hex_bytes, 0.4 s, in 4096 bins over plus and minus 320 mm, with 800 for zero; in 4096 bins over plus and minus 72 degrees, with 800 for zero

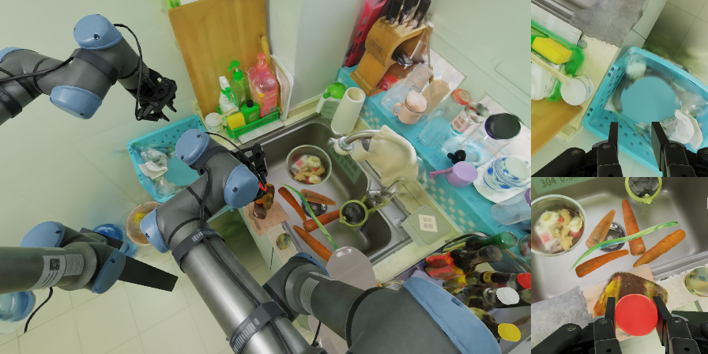R -13 740 335, 46 88 10, 20 0 -98, 33. L -292 641 537, 13 98 17, -53 21 -82, 30. Camera 945, 0 89 45, 100 0 0

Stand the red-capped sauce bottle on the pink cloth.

7E4801837800800800FED800800800800800800A6A
